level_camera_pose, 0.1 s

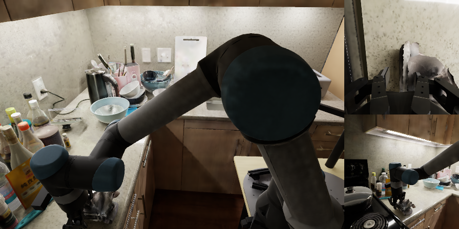R -272 601 367, 1 99 14, 7 -14 99, 40. Camera 808, 0 52 85, 100 0 0
R432650342501599514507486599040

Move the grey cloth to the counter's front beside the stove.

R432646342501599514507486599040
